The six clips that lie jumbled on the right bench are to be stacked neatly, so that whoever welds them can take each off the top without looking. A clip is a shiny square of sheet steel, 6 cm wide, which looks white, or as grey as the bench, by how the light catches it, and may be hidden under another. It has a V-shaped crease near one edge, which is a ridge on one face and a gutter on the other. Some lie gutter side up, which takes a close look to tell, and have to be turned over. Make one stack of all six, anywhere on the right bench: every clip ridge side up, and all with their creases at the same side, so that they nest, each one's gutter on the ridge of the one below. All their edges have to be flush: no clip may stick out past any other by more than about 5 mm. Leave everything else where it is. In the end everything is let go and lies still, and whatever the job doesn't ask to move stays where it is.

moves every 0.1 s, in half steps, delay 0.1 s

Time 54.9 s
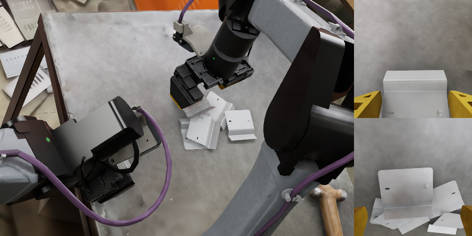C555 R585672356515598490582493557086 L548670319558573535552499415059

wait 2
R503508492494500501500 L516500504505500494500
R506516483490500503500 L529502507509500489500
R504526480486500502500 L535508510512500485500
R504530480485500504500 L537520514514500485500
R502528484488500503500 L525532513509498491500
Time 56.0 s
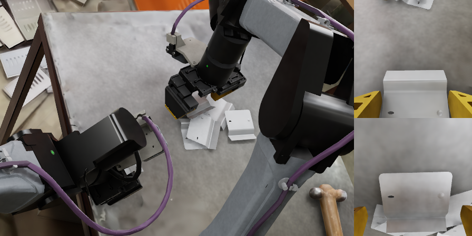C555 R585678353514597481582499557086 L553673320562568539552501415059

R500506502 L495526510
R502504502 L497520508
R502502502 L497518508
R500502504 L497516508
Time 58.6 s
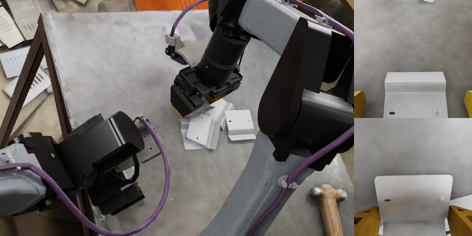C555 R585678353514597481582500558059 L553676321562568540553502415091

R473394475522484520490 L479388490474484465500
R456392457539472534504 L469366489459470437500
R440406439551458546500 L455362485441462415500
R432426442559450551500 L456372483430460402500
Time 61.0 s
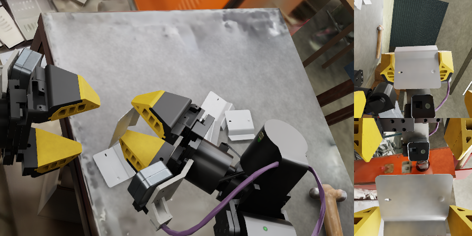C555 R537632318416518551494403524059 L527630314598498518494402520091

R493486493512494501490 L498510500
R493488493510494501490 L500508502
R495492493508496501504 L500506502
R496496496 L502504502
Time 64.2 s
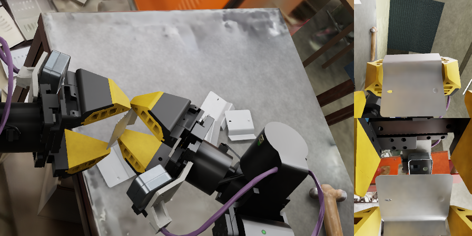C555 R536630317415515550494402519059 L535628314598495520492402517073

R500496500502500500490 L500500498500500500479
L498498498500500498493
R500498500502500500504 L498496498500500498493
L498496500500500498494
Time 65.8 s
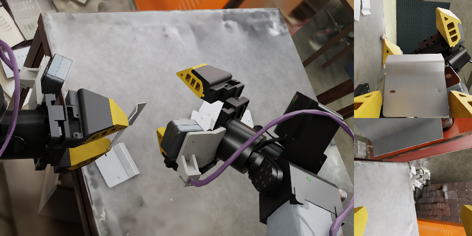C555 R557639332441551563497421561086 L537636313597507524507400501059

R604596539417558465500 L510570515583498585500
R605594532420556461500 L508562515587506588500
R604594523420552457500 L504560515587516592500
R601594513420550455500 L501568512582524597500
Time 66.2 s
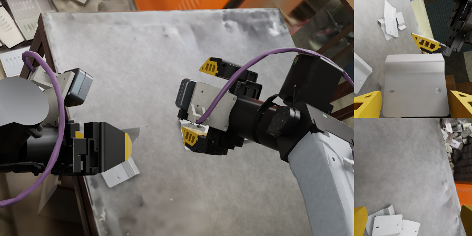C555 R573652342469581550507449586086 L541646314590532531542417464059

R598590505425546454500 L497580510578532601500
R595584496429540454500 L493594509571538604500
R576578486440532461500 L486608502563544605500
R560572480449524468500 L480606500555546605500
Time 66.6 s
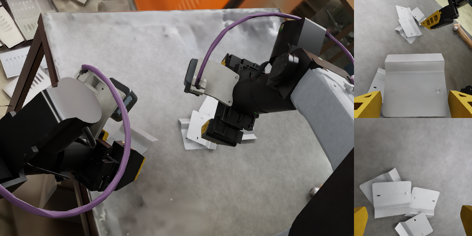C555 R588663348496596527519474595086 L545653316576555535560460431059

R535560474464514480500 L476594497543540587500
R519552474475506489500 L476580497533534570500
R507536477483502494500 L472568495519522548500
R500528480486500497500 L476558497508514533500
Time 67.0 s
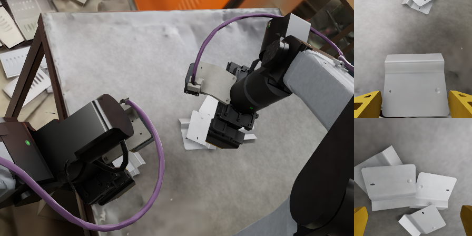C555 R592669347504598517524482595086 L545664316562570535556492417059

R498526478486498498500 L482534498504508521500
R496526477486498500500 L488518497500506514500
R496526477486498500500 L490510497499504510500
R496526477486498500500 L490508497497502508500
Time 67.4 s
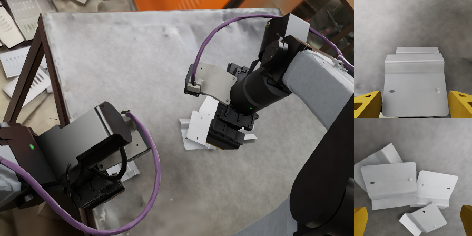C555 R592669347506598517524483595086 L544669316558573536553499415059

R496522481488498501500 L490508497497502508500
R496514485492498499500 L490508497497502508500
R495508487494498499500 L492506497497502508500
R497506488 L494504499
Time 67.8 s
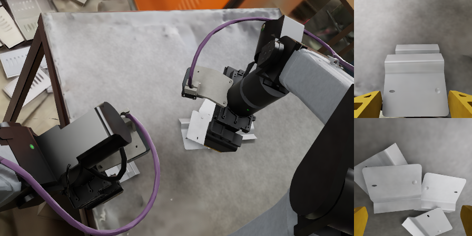C555 R592671345506599513524486596086 L543670315557575535552500415059

R499504490
R499502492
R499500494
R499500494
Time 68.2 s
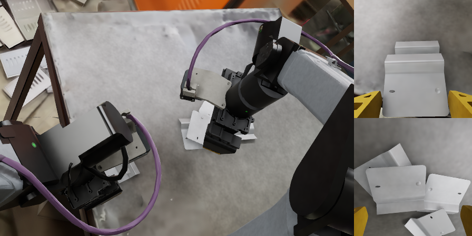C555 R592672345506599513524486596086 L543670315556576534551501414059

R498500496
R500500496
hold
hold
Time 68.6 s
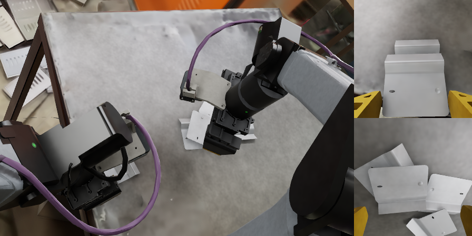C555 R592672344506599512524487596086 L542670315555576534551501414059

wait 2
R500512496498500502500 L517498506505500490500
R499524492494498501500 L533498512510500485500
R497534490492498503500 L540504518512500479500
R499538490490498503500 L544506521513500477500
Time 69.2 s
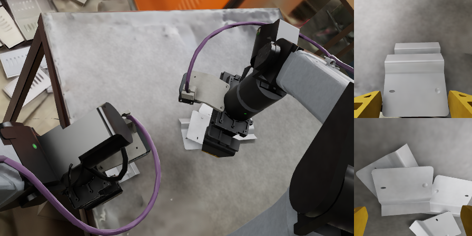C555 R592674343505599509524490597086 L544671316557574535551501414059

R500530496494498503500 L536506516510500481500
R500522500496498502500 L531504511508500485500
R502516504 L519506506505500490500
R502512504498500502500 L513510505503500494500
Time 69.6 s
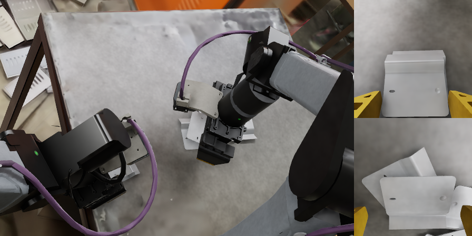C555 R591678341504600503523497597086 L547675318560571537551501414059

R501508506 L510506503
R501504508 L508504501
R503500510 L506500499
R503500510 L504500498
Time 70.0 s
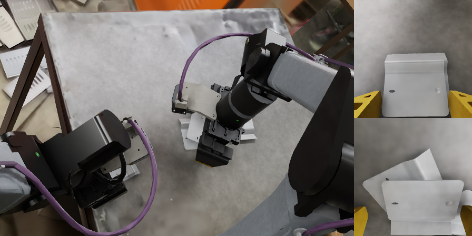C555 R591680340503600501523499597086 L548676318561570537551501414059

R503500510 L504500498
R501498510 L504500498
R501500510 L504500498
R503500510
R503500508
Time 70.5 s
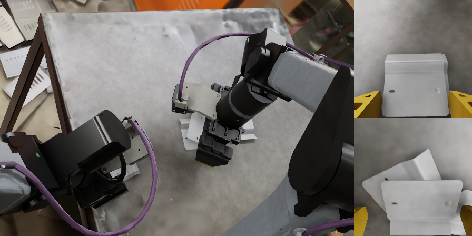C555 R591680340503600501523498597086 L548676319561569538552501414059

R501500506
R500500504 L500502496
R502500504 L498504496
R502498504 L498504496
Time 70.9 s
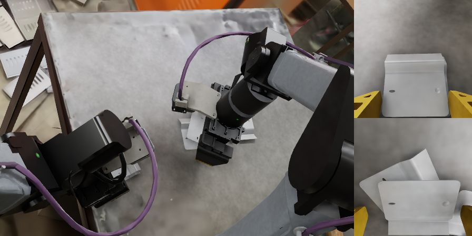C555 R591680341503600501523498597086 L549676319562569538551501414059

R502498504 L498504498
R500498504 L496504498
R502500504 L496504498
R502500504 L496504498
L498504500
L498502500
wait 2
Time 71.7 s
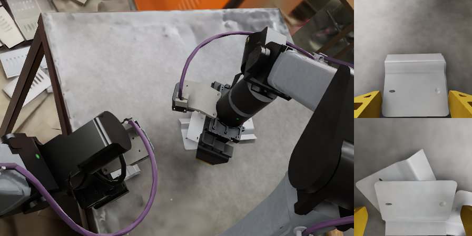C555 R591680341504600502523497597086 L548676318562569538551501414059

hold
R498498498500500500466 L498500500500500500533
R500498498500500500466 L498500500500500500533
R498498496500500500481 L500500500500500500521
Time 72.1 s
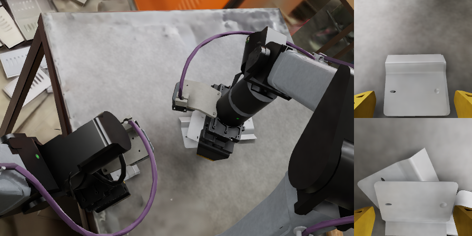C555 R592679342504600503522496597059 L548677318562569538551501414091

R497502492498502502493
R497502492498502502493
R497502492498500502493
R497486492 L500482500
R497470492498500502504 L500468500
R493436491500500502500 L500434500496498496500
R489400491504498504490 L498402500495496491500
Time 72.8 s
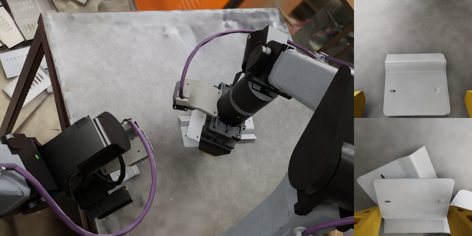C555 R591679341504600501522498598059 L548677318561570537552501414091

R467384490528492517490 L490378499478482465500
R443384484549486529504 L486352502466468438500
R417400471562476541500 L480352498449460416500
R405418468569468548500 L475364505438454405500
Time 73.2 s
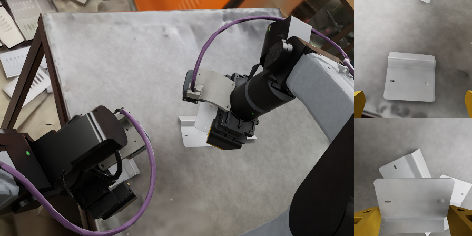C555 R586663338495598519519482597059 L545667316568564536560479423091

R399420481579462549500 L477370508431458398500
R398414491587456548500 L481364504427464394500
R396404495594450544500 L486348500423472391500
R396398493598444541500 L486334498422480389500
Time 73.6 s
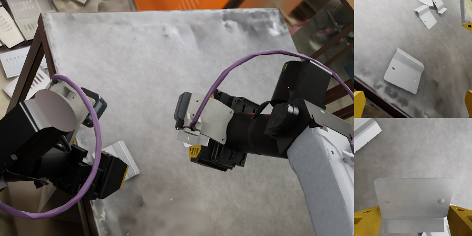C555 R572655331470583547511454588059 L538660317582547534558431457091

R393394484601438537500 L482330498423490393500
R394392476603434533500 L479334494425498397500
R391392470602432527500 L479348492435504410500
R391394468600430523500 L479358488444510423500
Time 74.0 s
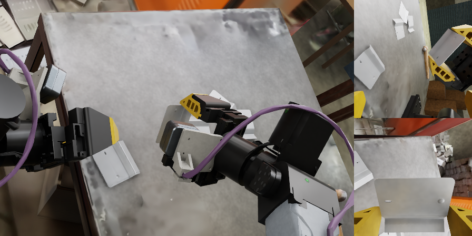C555 R560646327448556564502426567059 L534649318592524530527404493091

R399404471591436516500 L483374486462512440500
R407412472581440513500 L485390488475512453500
R432424479563456511500 L489410491490510467500
R451434485549468509500 L491426493498506478500
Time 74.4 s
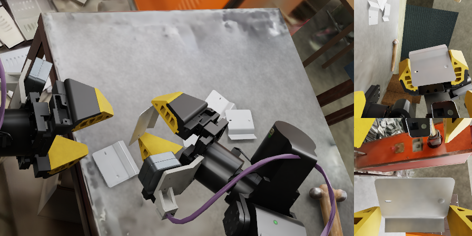C555 R544637322425525561493405531059 L532639317597506525501402519091

R471444489538480506500 L490438495504504484500
R481456492528486505500 L490446497507502489500
R487464493520490504500 L490448497509502491500
R489472491516490504500 L490450497509502491500
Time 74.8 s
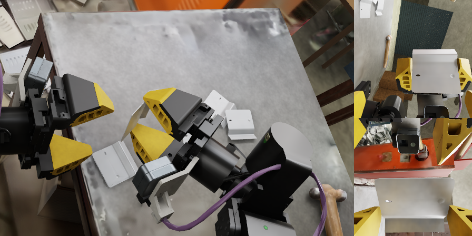C555 R542633322421518559493402520059 L532637317597504524498402521091

R489476491512492503500 L492454499509502493500
R491478491512492503500 L494466499507502495500
R493482491510494503500 L496486500
R494488495506496503500
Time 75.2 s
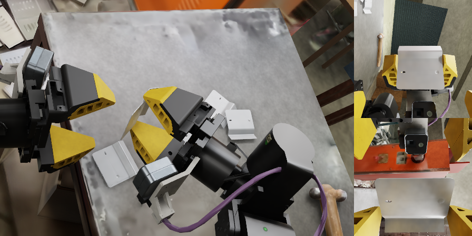C555 R541631321420515558493402517059 L531631316597499523495402517091

R496494498 L502506500
L502506500
L502506502
L500504502
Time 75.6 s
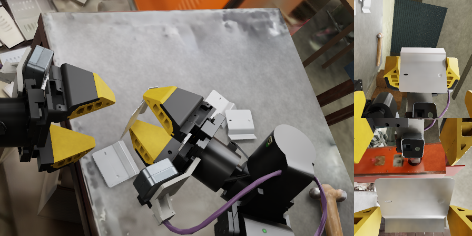C555 R540629321419513557494401514059 L531630316597499523495402517091

L502504502
L502504502
L502504502
L500504502
L500504502
L511496505502498500500
L523488509
L537480510504496498500
L549478513506496499500
L548494505504494500500
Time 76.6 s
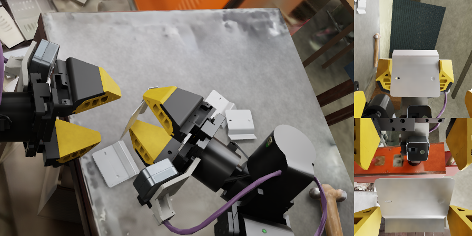C555 R540629321419513557494401514059 L534625318597496523492401514091

L545516497500494504500
L530536501495494508500
L521540508495494508500
R502500500500500500490 L517534508495494508500
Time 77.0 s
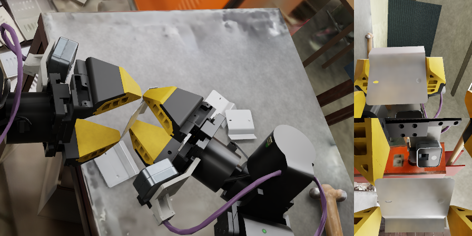C555 R540629321419513557494401515059 L537624316597494523491401513091

R502502500500500500504 L517528508497494506500
L515524508497496506500
L515524508498496504500
L511522505
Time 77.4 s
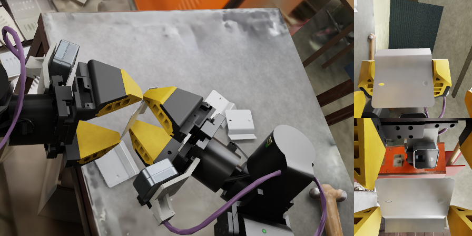C555 R540630321419513557494401515059 L538625317597496523493401513091

L508518505
L504508502
hold
L500496500
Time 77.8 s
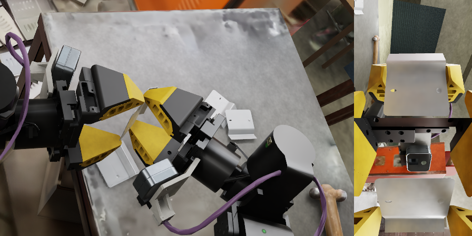C555 R540630321419513557494401515059 L539628317597498525494401515091

hold
hold
L500498498502500500461
L500498500502500500461
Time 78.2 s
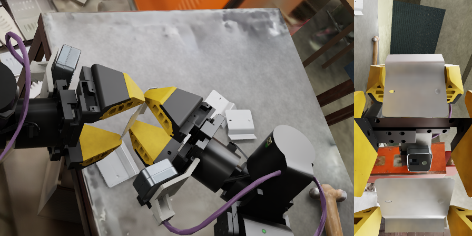C555 R540630321418513556494401515059 L539628317597498525494401514074

L500498500500500500478
L500496500500500500494
L500496500500500500494
L500496498500500500494
R500500500500500500523 L500498500500500500504
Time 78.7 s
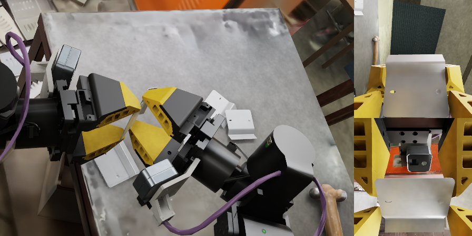C555 R540630321418513556494401514059 L539628317597498525494401514059

R500500500500500500523
R513498491498500500515
R528496485 L500496500
R549504495477514504500 L500496500
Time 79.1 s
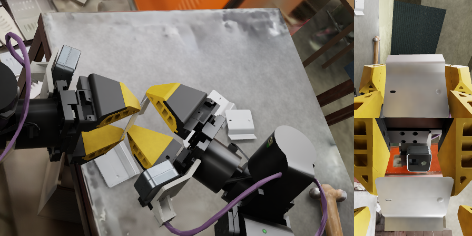C555 R543631321419514558494401516081 L539628317597498525495401515059

R558506504461524508500 L498494500
R568516523438538513506 L500502500508498505500
R577536536417550519506 L500510500513498511500
R586550544407560520500 L502528498529494527500
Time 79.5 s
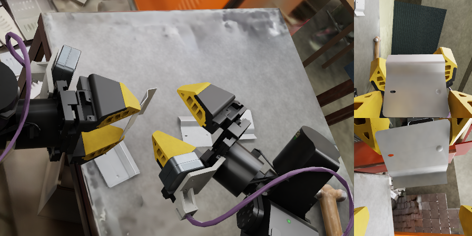C555 R554633324429524567505408538086 L539629317597500525497401513059

R595556549401570519500 L504540498542492541500
R603560549400576515500 L504554498558494559500
R609562548400582513500 L502560500571496570500
R616564545402586510500 L500558504578504579500
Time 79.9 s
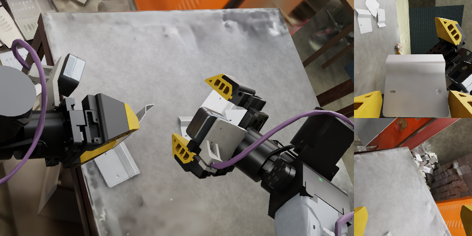C555 R566641332445547569527432568086 L541638317595515528517402495059

R620564541405590508500 L496558504581510583500
R623564537409594502500 L494556503581520587500
R625562536412596496500 L490564503579526591500
R624564530415596491500 L488574501572534594500
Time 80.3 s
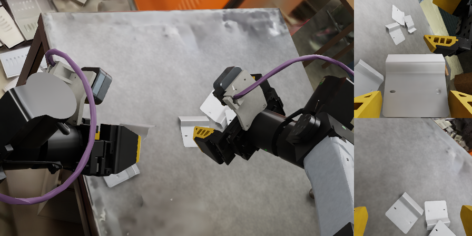C555 R585653341470578555563473573086 L544647317585541533553429454059

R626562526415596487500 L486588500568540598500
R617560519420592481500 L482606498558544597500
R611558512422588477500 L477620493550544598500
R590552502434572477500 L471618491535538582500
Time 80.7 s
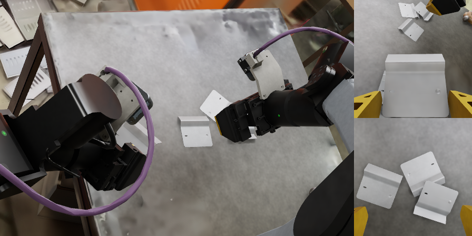C555 R602664348491595528588494547086 L546654317571561536560474425059

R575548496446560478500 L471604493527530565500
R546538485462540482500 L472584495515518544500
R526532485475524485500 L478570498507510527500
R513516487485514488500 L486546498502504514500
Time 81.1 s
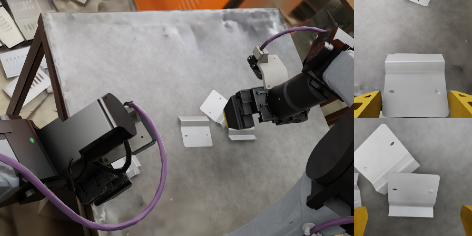C555 R611672348500599510596497527086 L544666316559573535554498416059

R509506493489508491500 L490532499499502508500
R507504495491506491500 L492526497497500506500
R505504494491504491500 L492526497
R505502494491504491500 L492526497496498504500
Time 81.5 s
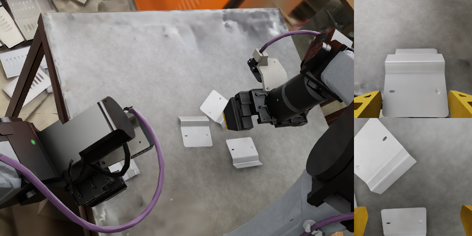C555 R611672348501600509597497525086 L544666316558573535552500415059

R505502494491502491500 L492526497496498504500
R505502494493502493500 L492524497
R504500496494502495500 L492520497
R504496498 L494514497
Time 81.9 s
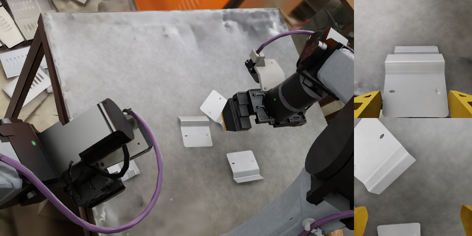C555 R611673347504600506597494524086 L543669316557574535552500415059

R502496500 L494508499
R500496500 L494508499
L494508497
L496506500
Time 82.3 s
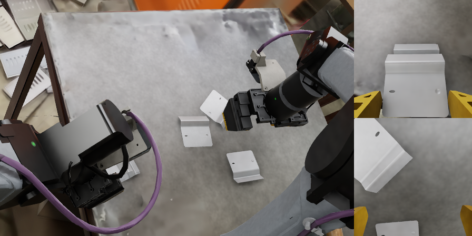C555 R612673347505600505597494524086 L543669315556575534552500415059

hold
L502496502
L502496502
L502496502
